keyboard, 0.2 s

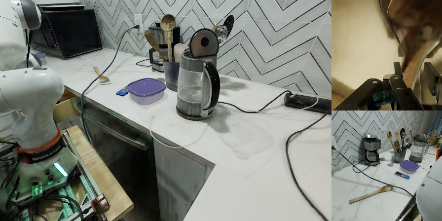R -737 566 924, 30 95 -5, -5 7 100, 31. Camera 403, -1 57 82, 100 2 0

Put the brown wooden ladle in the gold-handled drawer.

> x31
